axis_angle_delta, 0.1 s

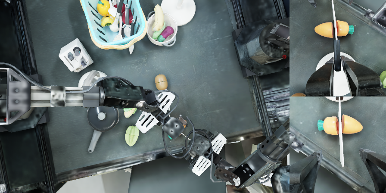R -274 -118 39, 41 33 -85, 62 -79 -1, 65. L -174 -43 62, -41 -32 -85, -59 81 -2, 11. Camera -118 20 727, 5 -2 -100, -22 -97 0

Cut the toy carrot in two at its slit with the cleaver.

right position: 0.0 0.1 0.6; rotation: -0.09 -0.66 0.75 0.6; gripper: 6.6
left position: 0.1 0.0 0.2; rotation: 0.78 -0.13 0.61 0.2; gripper: 0.0
